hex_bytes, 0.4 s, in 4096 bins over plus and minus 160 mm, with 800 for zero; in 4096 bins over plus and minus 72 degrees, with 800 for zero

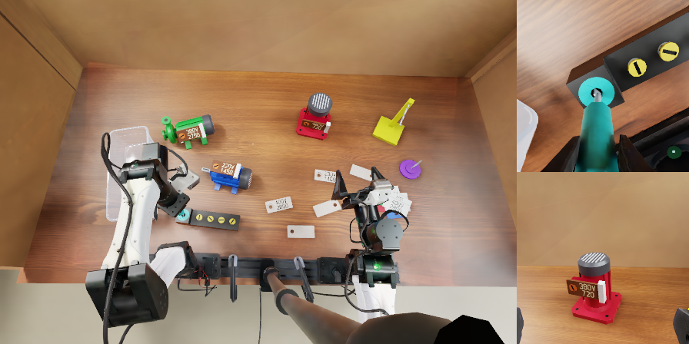R 256 705 271, -12 -3 99, 99 7 12, 95. L -246 801 201, 1 100 -4, 83 -3 -56, 21. Camera 930, -1 93 36, 100 1 0

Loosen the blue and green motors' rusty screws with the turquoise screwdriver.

80080080080080080000092581C6977F980193FFFF
